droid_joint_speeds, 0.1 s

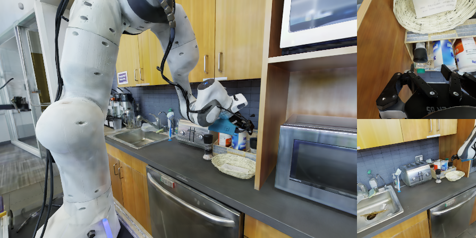R joints -27 15 13 -139 6 202 -12, 638 -185 212, 72 -19 -67, 24 97 -2, 69. Camera -118 -436 421, 73 66 -18, 66 -75 -3

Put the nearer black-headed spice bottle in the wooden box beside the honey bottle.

[0.00, 0.01, 0.00, 0.01, -0.01, 0.00, 0.01, 0.21]
